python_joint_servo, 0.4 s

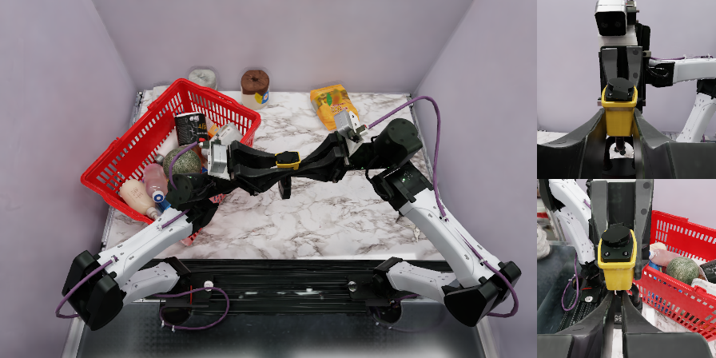R joints 31 65 67 7 -65 7, 176 -16 411, -11 99 6, 99 11 0, 7. L joints -41 61 42 60 35 -25, 172 12 434, 9 -84 53, -99 -12 -1, 25. Camera -151 56 973, 47 -2 -88, 0 -100 2
right.servo_j([0.536, 1.135, 1.173, 0.117, -1.135, 0.126])
right.gripper.move(0.007)
left.servo_j([-0.714, 1.071, 0.739, 1.047, 0.612, -0.445])
left.gripper.move(0.025)

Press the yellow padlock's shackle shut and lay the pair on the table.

right.servo_j([0.541, 1.138, 1.186, 0.115, -1.144, 0.129])
right.gripper.move(0.000)
left.servo_j([-0.713, 1.055, 0.763, 1.052, 0.621, -0.441])
left.gripper.move(0.048)
